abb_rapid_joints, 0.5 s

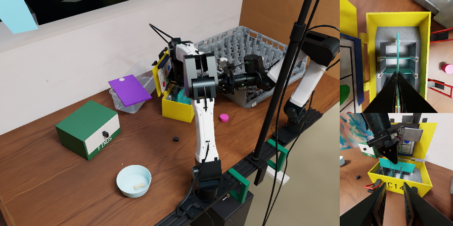R joints 12 82 18 47 -34 -10, 329 -98 139, 69 68 -25, 71 -71 1, 31. L joints -29 121 105 -55 11 28, 418 -7 124, 20 -30 -93, -86 -52 -1, 2. Camera -356 698 881, 58 -48 -66, -63 -77 0
T_ROB_R: MoveAbsJ [11.5,82.3,18.0,47.2,-33.7,-10.3], vmax, fine, tool0;
T_ROB_R: g_MoveTo 31.1;
T_ROB_L: MoveAbsJ [-28.6,121.3,104.8,-55.5,10.8,28.1], vmax, fine, tool0;
T_ROB_L: g_MoveTo 2.4;

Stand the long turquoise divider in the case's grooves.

T_ROB_R: g_MoveTo 30.2;
T_ROB_L: MoveAbsJ [-28.6,122.6,104.6,-55.4,10.8,28.1], vmax, fine, tool0;
T_ROB_L: g_MoveTo 0.0;
